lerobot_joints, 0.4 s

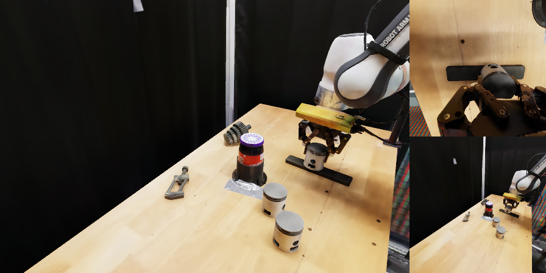R joints 4 20 -12 -134 12 157 76, 523 -90 55, 5 -1 -100, 100 -8 5, 58. Camera 412 612 475, 53 -69 -48, -80 -60 -3
{"j1.pos": 3.5, "j2.pos": 19.5, "j3.pos": -12.2, "j4.pos": -133.7, "j5.pos": 11.9, "j6.pos": 157.0, "j7.pos": 75.7, "grip.pos": 66}

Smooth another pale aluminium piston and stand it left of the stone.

{"j1.pos": 3.8, "j2.pos": 15.8, "j3.pos": -12.9, "j4.pos": -140.9, "j5.pos": 10.9, "j6.pos": 158.5, "j7.pos": 75.5, "grip.pos": 20}
